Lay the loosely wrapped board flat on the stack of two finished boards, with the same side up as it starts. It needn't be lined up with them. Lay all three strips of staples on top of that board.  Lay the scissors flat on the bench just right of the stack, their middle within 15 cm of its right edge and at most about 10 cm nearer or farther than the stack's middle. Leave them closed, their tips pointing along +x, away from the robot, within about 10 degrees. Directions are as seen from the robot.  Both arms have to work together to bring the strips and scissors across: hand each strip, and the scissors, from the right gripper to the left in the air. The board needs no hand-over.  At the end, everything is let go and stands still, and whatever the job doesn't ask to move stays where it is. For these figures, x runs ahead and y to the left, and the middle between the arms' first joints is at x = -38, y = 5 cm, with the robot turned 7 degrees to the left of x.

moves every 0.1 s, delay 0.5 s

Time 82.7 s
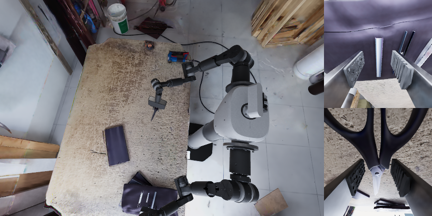C572 R485832350487598482595507468042e557793414 L479833170505598517403501525043e539805195

R500498496e498497498
hold
hold
hold
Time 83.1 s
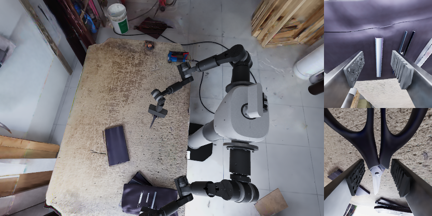C572 R484828337480597489593515467042e550785409 L479833170505598517403501525043e539805195

hold
L498500502e500500501
L492500511e498500504
L484500523499501500500e496499507
L477500536498502501500e494499511
L473499548498502501500e492498515
L470499560498503501500e490496517
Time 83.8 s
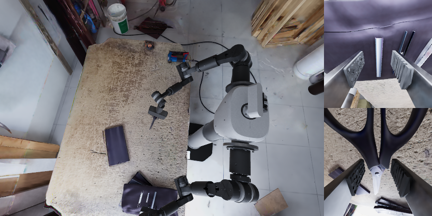C572 R483827336479597489593516467042e549783408 L479833170505598517403501525043e539805196

L469497570498504502500e488495520
L471496581499504502500e487494523
L474494590499504503500e486493525
L480492596499505503500e486492527
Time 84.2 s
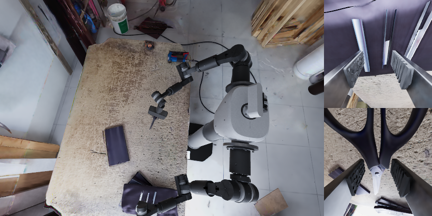C572 R483827336479597489593516467042e549783408 L470833184504599514403500525043e536804199

L488491600499505504500e486491529
L496490602499504504500e487490530
L505490603500504504500e488489531
L512489600500505504500e489488530
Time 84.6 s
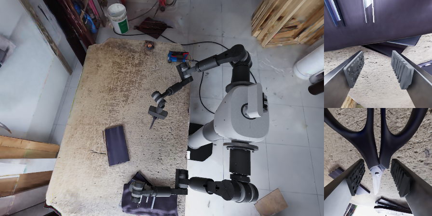C572 R483827336479597489593516467042e549783408 L458831217501599512404497529043e531802208

L519489593500505504500e490488530
L524490585500504504500e492488529
L528491576501503504500e494489526
L528492566501503504500e495490523
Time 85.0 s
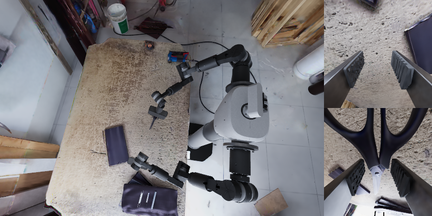C572 R483827336479597489593516467042e549783408 L455828261496599511406492533043e526798220

L527495554500503503500e496490521
L523496542500502502500e497492517
L518497530e498494513
L510498517e499497507
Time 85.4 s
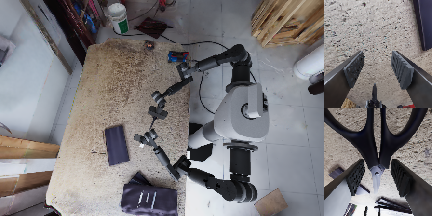C572 R483827336479597489593516467042e549783408 L465824298490599513408486536043e522793232

L503499506e500499502
hold
hold
hold
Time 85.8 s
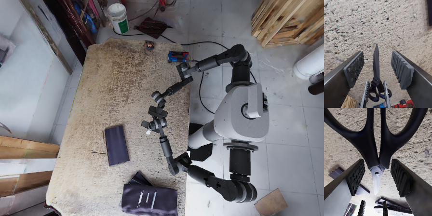C572 R483827336479597489593516467042e549783408 L475822316488598514409483538043e521790239

hold
L500505501500502501489
L500509501500502501489
L499512500500501500495
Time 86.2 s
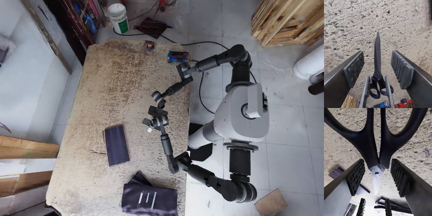C572 R483827336479597489593516467042e549783408 L476822318488598514409483539043e521789240

L499512501
Re505507494 L499512501e497499495
Re506508493 L499512501e497499495
R502500497 L498506498499500500468
L500502499499500500468
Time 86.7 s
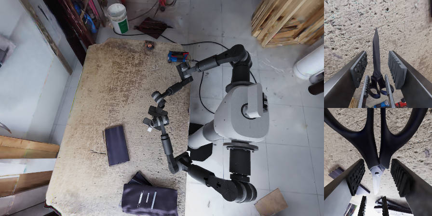C572 R483827336479597489593516467042e549784408 L476824319487598515410482540033e521789240

L500500500500500500485
L500500500500500500485
L499500500500500500485
R500499500500500500518
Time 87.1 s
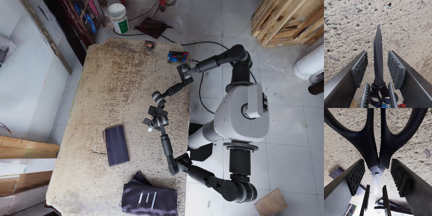C572 R483828336479597490593517467042e550785406 L476828320488598515410483541016e521790238

R500499500500500500518
R500499500500500500513
hold
R501495501 L500497499
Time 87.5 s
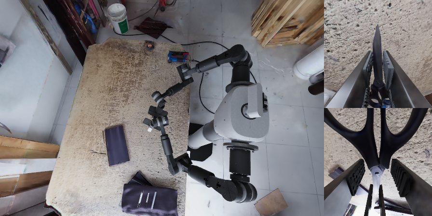C572 R483828336479597490593516467042e550785406 L476828320488598514410483541016e521790238

R502490501e502502496 L500495497
R502488501e502502495 L500494497
R503488499 L500493497
R502488500 L499494497
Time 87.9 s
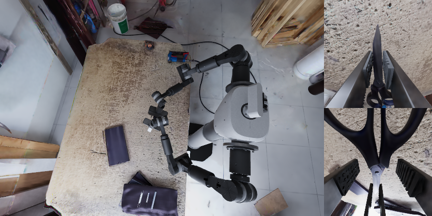C572 R483827336479597490593516467059e550785406 L476829320488598514410483541016e521790238

R502488501 L499494498
R502487501 L500493497
R502487501 L500493497
R502488501 L499494497
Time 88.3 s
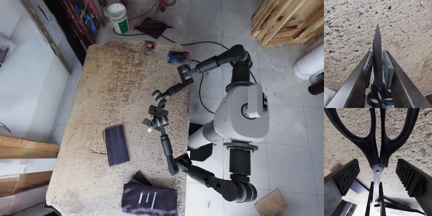C572 R485823336479597490593516467059e550785405 L476827318488598514410483541016e520789238

R502488501e501501495 L499493498
R501492500e502502495 L500496499
R501498498 Le497497496
Le497497497
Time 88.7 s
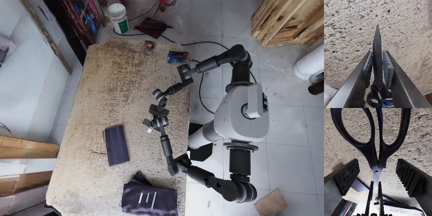C572 R486818337479597490593516467059e549784404 L476824317488598514410483541016e520789237

hold
hold
hold
L499500499e499500499
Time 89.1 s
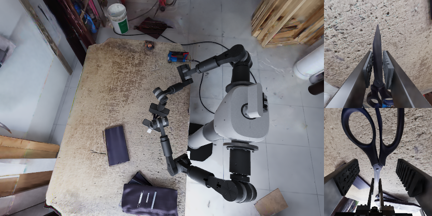C572 R486814337479597490593517467059e549783403 L476823316488598514410483541016e519788237

L498502496499503500490e499500496
L497506491498506500490e498500492
L495509486498508500490e497501487
L493512481497510500490e497501484
L492514476496512500490e496500481
L492516473496514499490e496500478
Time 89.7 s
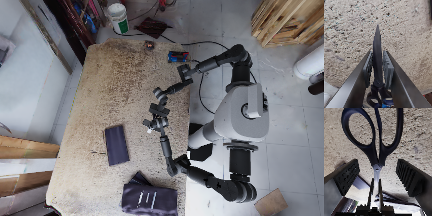C572 R486814337479597490593516467059e549783403 L475823316488598514411483543016e518788235

L491517469496515499490e495499475
L490518465495516499490e495498473
L489518462495517499490e496498471
L489518460496518498490e496497469
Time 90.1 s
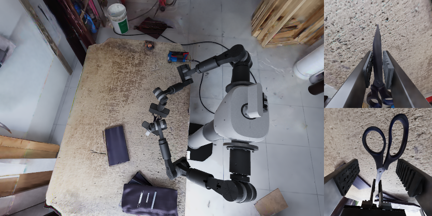C572 R486814337479597490593516467059e549783403 L473827309490599512419485557016e517788229

L490517457496519498490e497496468
L490516455496518498490e497495467
L491516455496519498490e498494467
L491515454497519498490e499493467
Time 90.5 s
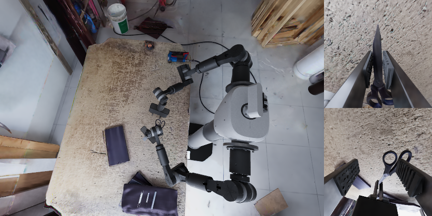C572 R486814337479597490593516467059e549783403 L469835295494600508438490578016e515787219

L492513454497518497490e500493467
L492511453497517497490e500492468
L493509456499517498490e501491469
L494508457499516498490e502491469
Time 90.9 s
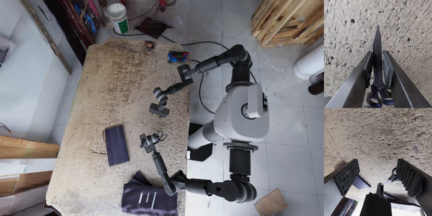C572 R486814337479597490593516467059e549783403 L466842278499600504465496594015e514785206

L495507458498515498490e502491473
L496505462499514498490e502491475
L497504466500512498490e502491478
L497504469500510498490e502492481
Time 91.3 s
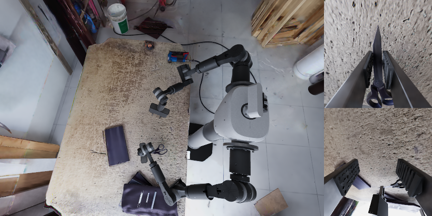C572 R486814337479597490593516467059e549784403 L463847260504600501494499600015e513782193

L498503474499508498490e502493484
L498501479499507499490e502494487
L499500485500505500490e502496490
L499500491e501497494
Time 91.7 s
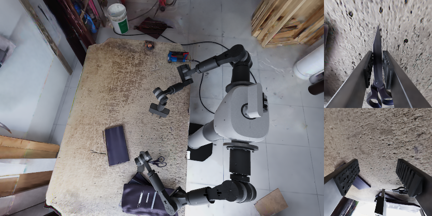C572 R486814337479597490593516467059e549784403 L461849245507600499517500599015e514779183

L499500496e500499498
hold
hold
hold
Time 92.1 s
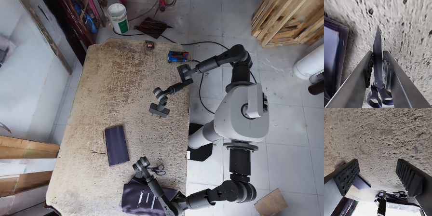C572 R486814337479597490593516467059e549784403 L460850236508600498527500596015e515776177

hold
L500505499
L500509499
L500511499
L500511499e506513507
L500507499e506513507
L502506502
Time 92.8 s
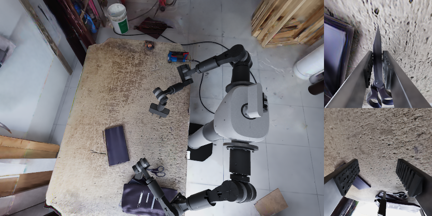C572 R486814337479597490593516467059e549784403 L460850235508600498528500596015e515777176

L501506501
L500503501500501499514
L500500500500501499513
L499499500500500500506
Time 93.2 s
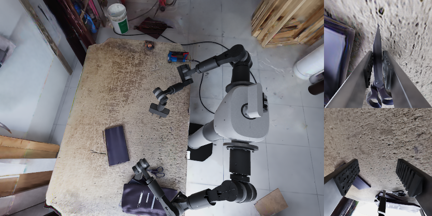C572 R486814337479597490593516467059e549784403 L459854234507600498527500596015e516779177

Le503506502
L500494500500500500505e503504501
L500489502501500500505
L500487500500500501507
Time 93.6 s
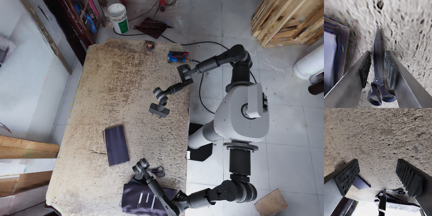C572 R486814337479597490593516467059e549784403 L460856234509600498528500596029e517780178

L500487499500500501505
L499488499500500500507
L499487499500499500506
L499492499
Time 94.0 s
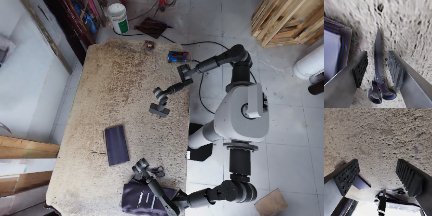C572 R486814337479597490593516467059e549784403 L460854235509600498529499596033e517781179

L499498499
hold
hold
L502480512e494495506
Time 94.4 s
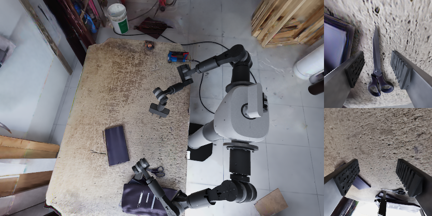C572 R486814337479597490593516467059e549784403 L460848235509600498528499596044e517780178

L508444533e483485516
L508437536e482482518
L502467519e490490510
L499492505
hold
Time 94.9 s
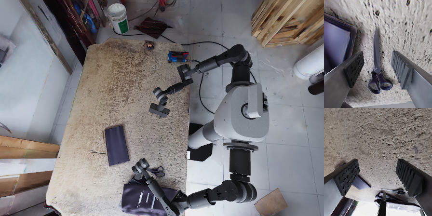C572 R486814337479597490593516467059e549784403 L461845235509600497527500596044e515778179

hold
hold
hold
hold
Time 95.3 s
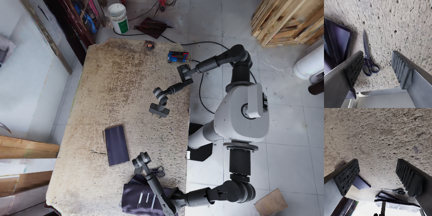C572 R486814337479597490593516467059e549784403 L462828246508600499528499596044e511774183

hold
hold
hold
hold
